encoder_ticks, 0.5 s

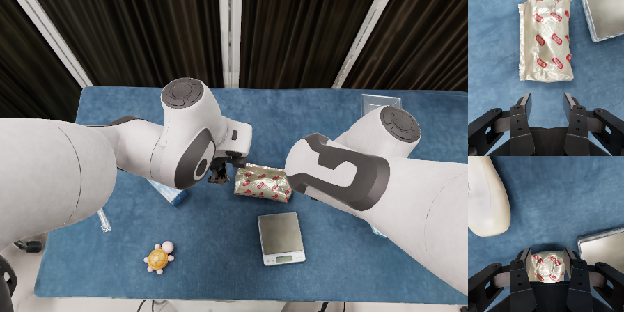R joints 8 5 -6 -150 27 155 34, 438 -220 92, 3 19 -98, -98 18 0, 42. L joints 9 21 -33 -131 1 152 32, 479 -10 89, -3 -19 -98, -98 19 0, 42. Camera 193 -24 856, 38 -1 -92, -2 -100 0
2140,2102,1984,343,2353,3806,2431,42,2145,2287,1669,552,2056,3775,2415,42

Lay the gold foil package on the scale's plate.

2140,2101,1984,341,2354,3806,2431,42,2147,2284,1668,546,2054,3773,2416,42
